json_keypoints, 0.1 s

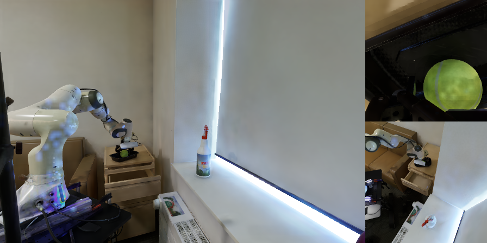R 733 300 21, 22 34 -91, -84 55 0, 89. Camera -383 -814 522, 89 44 -13, 45 -89 2
{"arm": {"points": [706.6, 259.5, 130.9, 779.0, 270.4, 21.2, 687.5, 330.1, 21.2]}}

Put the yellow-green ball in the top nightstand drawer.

{"arm": {"points": [706.6, 260.4, 132.1, 779.4, 271.4, 22.5, 687.3, 331.1, 22.3]}}
